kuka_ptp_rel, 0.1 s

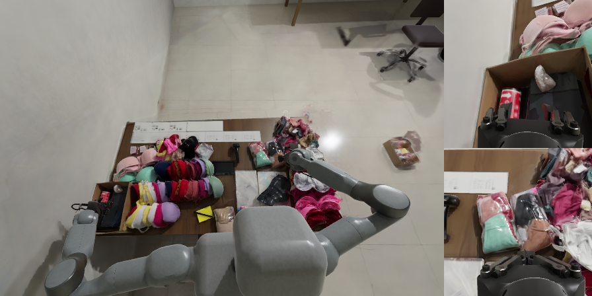R joints 52 25 -102 106 134 -29 41, 534 -320 223, 42 0 -91, 0 -100 0, 0. L joints -15 9 85 -71 -65 8 15, 341 776 141, 58 23 -78, -4 -95 -31, 54. Camera 40 55 1326, 47 -1 -88, -4 -100 -1

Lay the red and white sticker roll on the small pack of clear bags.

L: PTP_REL {A1 0.47, A2 0.85, A3 0.61, A4 0.09, A5 1.03, A6 -1.92, A7 -1.00}
L: GRIP(58.5)
